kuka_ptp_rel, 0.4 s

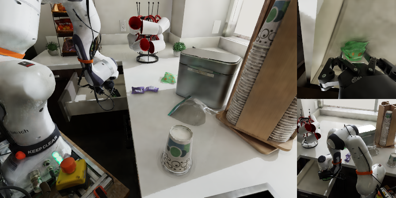R joints 23 33 -8 -130 -71 173 100, 499 171 -151, 28 -12 -95, 24 97 -5, 85. Camera -64 -502 407, 68 48 -55, 58 -81 0

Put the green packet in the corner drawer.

PTP_REL {A1 -4.62, A2 -7.86, A3 5.36, A4 -4.54, A5 9.02, A6 -3.88, A7 -10.46}
